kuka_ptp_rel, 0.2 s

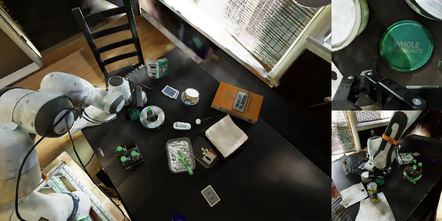R joints 25 37 -5 -120 8 158 -124, 535 193 35, 0 0 -100, -65 -76 -1, 88. Camera 311 -319 1065, 33 30 -89, 65 -76 -1

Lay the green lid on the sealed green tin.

PTP_REL {A1 -0.26, A2 0.06, A3 0.26, A4 0.02, A5 -0.43, A6 0.06, A7 0.34}
GRIP(88.0)
